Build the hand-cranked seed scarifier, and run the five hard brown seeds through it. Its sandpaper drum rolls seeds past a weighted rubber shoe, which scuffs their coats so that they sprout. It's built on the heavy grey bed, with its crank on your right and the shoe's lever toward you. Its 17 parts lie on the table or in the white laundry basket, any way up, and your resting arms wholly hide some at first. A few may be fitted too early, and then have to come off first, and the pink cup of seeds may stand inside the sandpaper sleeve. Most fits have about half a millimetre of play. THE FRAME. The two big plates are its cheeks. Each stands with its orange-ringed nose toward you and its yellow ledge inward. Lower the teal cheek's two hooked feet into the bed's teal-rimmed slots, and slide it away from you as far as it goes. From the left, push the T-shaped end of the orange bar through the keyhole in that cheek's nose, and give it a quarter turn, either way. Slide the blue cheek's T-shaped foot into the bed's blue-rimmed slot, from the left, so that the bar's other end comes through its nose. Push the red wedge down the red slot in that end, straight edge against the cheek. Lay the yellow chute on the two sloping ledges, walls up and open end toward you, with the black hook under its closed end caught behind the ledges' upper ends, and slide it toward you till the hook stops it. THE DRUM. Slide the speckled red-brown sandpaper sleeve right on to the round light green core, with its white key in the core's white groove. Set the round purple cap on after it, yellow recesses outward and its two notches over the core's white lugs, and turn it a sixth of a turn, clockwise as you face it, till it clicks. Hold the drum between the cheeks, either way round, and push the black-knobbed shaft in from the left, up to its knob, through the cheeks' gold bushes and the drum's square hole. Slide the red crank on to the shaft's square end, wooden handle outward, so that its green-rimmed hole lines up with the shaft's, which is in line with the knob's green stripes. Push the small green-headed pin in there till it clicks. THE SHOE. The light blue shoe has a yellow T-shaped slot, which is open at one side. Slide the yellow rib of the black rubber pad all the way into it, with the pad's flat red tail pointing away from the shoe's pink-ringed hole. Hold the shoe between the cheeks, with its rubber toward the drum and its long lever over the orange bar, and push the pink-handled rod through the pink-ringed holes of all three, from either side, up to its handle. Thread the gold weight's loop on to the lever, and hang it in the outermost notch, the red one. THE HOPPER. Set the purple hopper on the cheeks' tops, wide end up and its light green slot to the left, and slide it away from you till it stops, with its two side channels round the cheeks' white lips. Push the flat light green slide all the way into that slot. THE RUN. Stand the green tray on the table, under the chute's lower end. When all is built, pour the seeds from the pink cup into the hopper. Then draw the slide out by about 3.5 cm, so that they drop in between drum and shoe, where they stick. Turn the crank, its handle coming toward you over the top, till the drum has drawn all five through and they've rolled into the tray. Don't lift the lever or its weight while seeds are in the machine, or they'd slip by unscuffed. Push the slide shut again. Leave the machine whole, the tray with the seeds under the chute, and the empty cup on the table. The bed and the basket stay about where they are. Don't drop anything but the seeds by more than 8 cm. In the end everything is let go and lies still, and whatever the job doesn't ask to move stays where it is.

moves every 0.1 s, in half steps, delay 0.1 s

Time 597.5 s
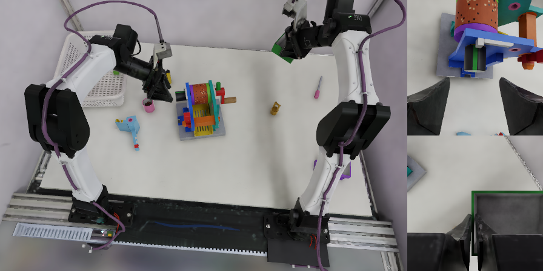C562 R563641407441562552560490579005 L476662375585552501519471406067

R440376396503480511496
R432400376493480510496
R430430372484480510496
R433448375482480510496
